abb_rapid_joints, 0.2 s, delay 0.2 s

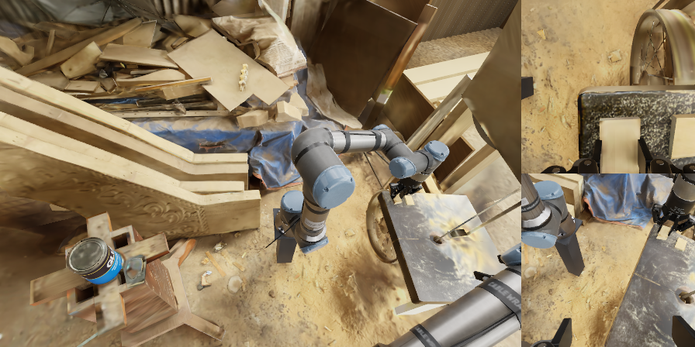R joints -63 -92 -70 -107 125 -88, 429 -59 1005, -24 52 -82, 90 43 1, 87. L joints -69 -88 -113 -71 90 -69, 456 335 688, -3 -1 -100, 100 1 -4, 33. Camera -155 -246 1698, 1 58 -82, 100 -2 0
T_ROB_R: MoveAbsJ [-63.4,-92.0,-69.6,-107.1,125.0,-88.4], vmax, fine, tool0;
T_ROB_R: g_MoveTo 87.4;
T_ROB_L: MoveAbsJ [-68.9,-87.7,-113.2,-71.5,90.2,-69.5], vmax, fine, tool0;
T_ROB_L: g_MoveTo 33.3;

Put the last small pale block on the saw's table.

T_ROB_R: g_MoveTo 87.6;
T_ROB_L: MoveAbsJ [-69.0,-87.9,-114.1,-70.4,90.2,-69.5], vmax, fine, tool0;
T_ROB_L: g_MoveTo 0.2;
